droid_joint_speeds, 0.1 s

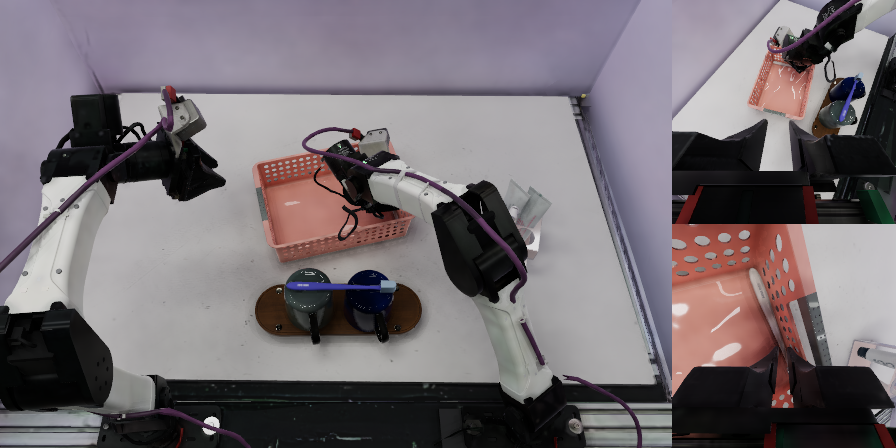R joints 35 132 100 -40 39 28, 445 -105 29, 58 -36 -73, -12 -92 36, 16. L joints 5 82 77 -42 57 42, 351 204 265, 43 -80 -41, -88 -47 0, 34. Camera -167 0 952, 52 1 -86, 0 -100 -1

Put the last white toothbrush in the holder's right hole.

[-0.01, -0.08, -0.10, 0.10, -0.07, -0.04, 0.82, 0.00, 0.00, 0.00, 0.00, 0.00, 0.00, 0.61]
